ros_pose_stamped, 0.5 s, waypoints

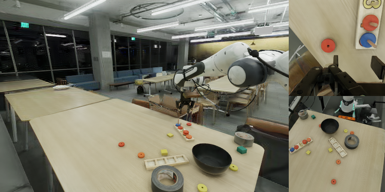R 675 -343 107, 2 1 -100, 56 83 2, 56. Camera 189 554 508, 69 -68 -26, -71 -71 -1
pose: {position: {x: 0.6754, y: -0.3426, z: 0.1073}, orientation: {x: 0.293, y: 0.956, z: 0.009, w: 0.007}}
gripper: {position: 0.0559}

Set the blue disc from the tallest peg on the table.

pose: {position: {x: 0.6848, y: -0.2909, z: 0.0545}, orientation: {x: 0.303, y: 0.953, z: -0.003, w: -0.002}}
gripper: {position: 0.0556}
